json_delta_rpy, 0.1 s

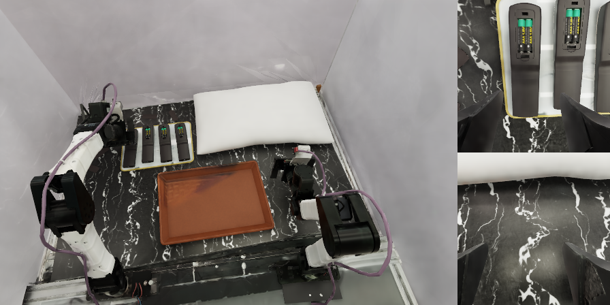R 372 -302 50, 94 -4 -33, -6 -100 -7, 89. L 497 319 100, 60 0 -80, 4 -100 3, 66. Camera -83 -50 917, 52 -3 -85, -8 -100 -1

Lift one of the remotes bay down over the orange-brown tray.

{"left": {"position": {"x": 5.9, "y": -0.2, "z": 1.1}, "rotation": {"roll": 0.0, "pitch": 0.8, "yaw": 0.0}, "grip": 0.73}}
